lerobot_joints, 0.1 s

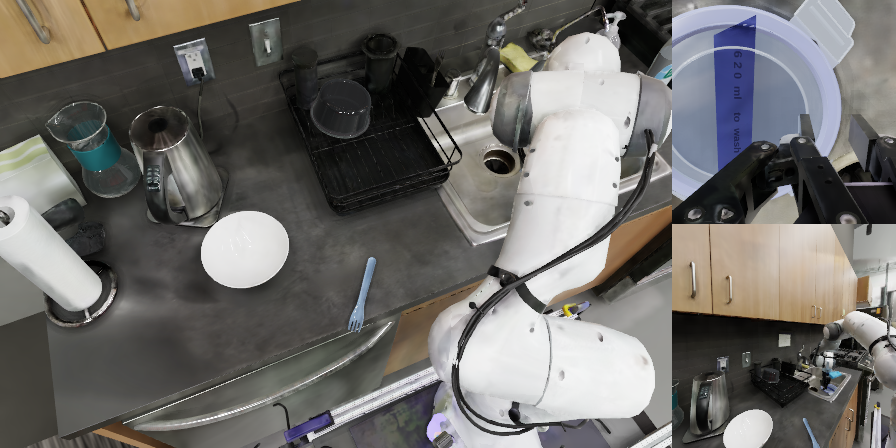R joints -36 56 -15 -93 29 146 -54, 430 -501 33, 3 4 -100, 26 96 5, 32. Camera -47 284 1070, 47 -21 -86, -42 -91 -1
{"j1.pos": -35.9, "j2.pos": 55.9, "j3.pos": -14.8, "j4.pos": -93.3, "j5.pos": 29.1, "j6.pos": 145.8, "j7.pos": -53.8, "grip.pos": 36}

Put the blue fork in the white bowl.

{"j1.pos": -35.8, "j2.pos": 55.6, "j3.pos": -14.8, "j4.pos": -93.6, "j5.pos": 29.0, "j6.pos": 145.8, "j7.pos": -53.5, "grip.pos": 35}
